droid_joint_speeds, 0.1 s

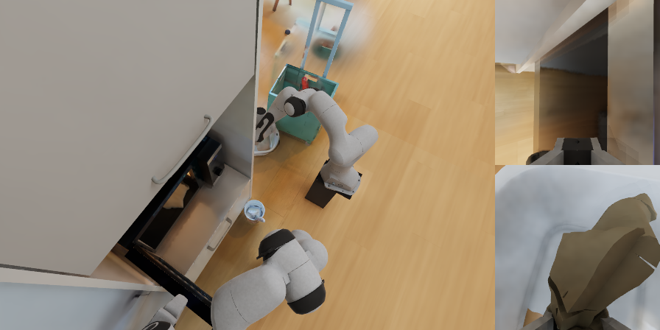R joints -23 79 12 -90 -7 172 -15, 597 -382 125, 14 16 -98, 73 -69 -1, 12. L joints 3 -5 58 -115 -12 82 107, 246 653 726, 0 -56 -83, -1 -83 56, 0. Camera 74 488 1789, 23 -36 -90, -85 -53 0

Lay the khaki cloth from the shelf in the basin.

[-0.05, 0.34, 0.00, 0.29, -0.02, 0.03, -0.10, 1.00, 0.00, 0.00, 0.00, 0.00, 0.00, 0.00, 0.00, 1.00]
